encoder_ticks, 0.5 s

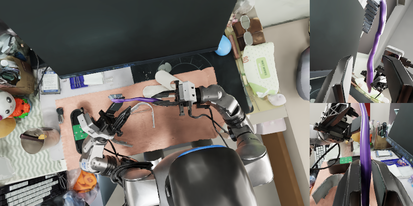R joints -26 -21 12 -36 38 40 42, 214 53 221, 12 99 1, 99 -12 -6, 12. L joints -12 18 57 -37 -78 75 -42, 215 137 264, 55 -75 37, -80 -35 48, 35. Camera 162 64 743, 8 -2 -100, -22 -98 0
1747,1811,2185,1639,2480,2503,2520,12,1910,2257,2700,1632,1166,2906,1567,35

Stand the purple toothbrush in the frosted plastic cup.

1747,1811,2185,1639,2480,2503,2520,0,1850,2199,2656,1521,1204,2878,1657,36
